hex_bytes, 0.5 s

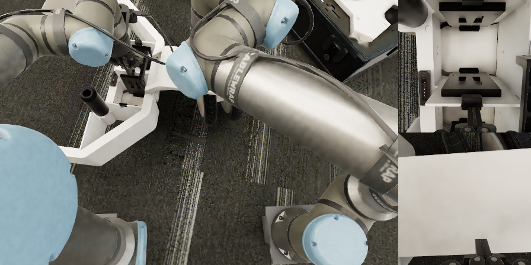R 27 562 371, 0 100 0, 99 0 -13, 0. L -215 653 430, 0 100 0, 99 0 -12, 0. Camera 945, 2 95 32, 100 -2 0

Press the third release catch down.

800800800800800800FFF7C17FA83F800800800FFD
